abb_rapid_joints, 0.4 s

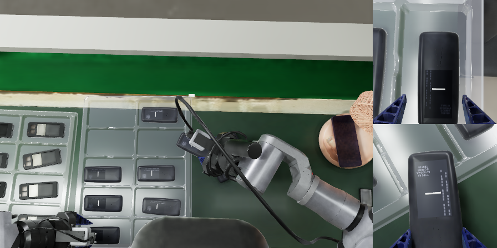R joints -32 -44 49 -112 -44 61 -94, 331 -56 59, 25 46 -85, 89 -45 1, 47. L joints -43 93 -111 -123 -153 1 -81, 93 254 42, 2 -53 -84, -100 -4 0, 57. Camera 154 -9 1125, 23 1 -97, 2 -100 0
T_ROB_R: MoveAbsJ [-31.8,-43.8,49.4,-111.8,-44.2,60.5,-93.8], vmax, fine, tool0;
T_ROB_R: g_MoveTo 47.0;
T_ROB_L: MoveAbsJ [-42.9,93.3,-110.8,-122.7,-152.9,1.4,-81.4], vmax, fine, tool0;
T_ROB_L: g_MoveTo 56.9;

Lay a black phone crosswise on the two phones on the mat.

T_ROB_R: MoveAbsJ [-18.2,-48.2,42.9,-121.8,-32.9,61.3,-79.3], vmax, fine, tool0;
T_ROB_R: g_MoveTo 36.0;
